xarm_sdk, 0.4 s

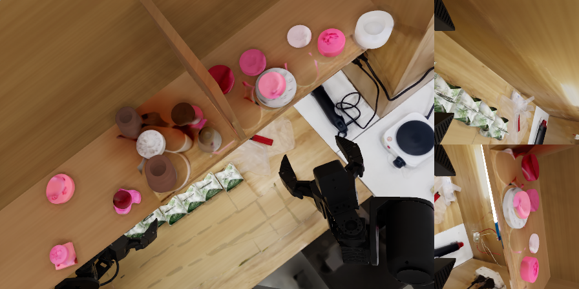R 548 -139 433, 74 41 -53, 47 -88 -2, 108. L 375 333 129, 78 -24 -57, -29 -96 0, 108. Camera 319 -164 1309, 22 24 -94, 16 -96 -21
right.set_servo_cartesian([548.2, -138.9, 432.6, -177.6, -58.1, 26.2])
right.set_gripper_position(850)
left.set_servo_cartesian([374.6, 332.8, 128.8, 179.6, -54.9, -16.5])
left.set_gripper_position(850)

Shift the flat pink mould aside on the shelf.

right.set_servo_cartesian([568.6, -102.3, 523.6, -178.3, -57.6, 26.1])
